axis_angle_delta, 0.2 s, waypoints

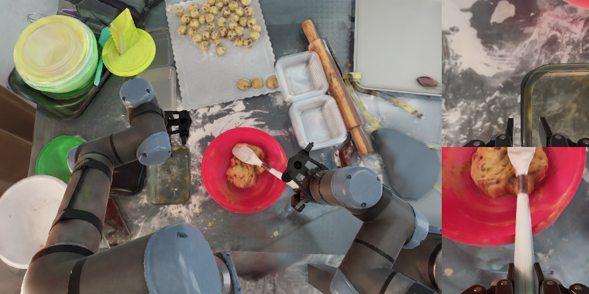R 288 -78 120, 14 19 -97, 81 -59 0, 22. L 411 306 51, -17 -2 -99, -98 -8 17, 30. Camera 145 55 1013, 28 9 -96, 3 -100 -8

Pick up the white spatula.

right position: 0.0 0.0 2.3; rotation: 0.43 0.72 0.55 0.2; gripper: 0.0
left position: 0.5 0.0 2.4; rotation: -0.18 -0.88 0.44 0.2; gripper: 2.9
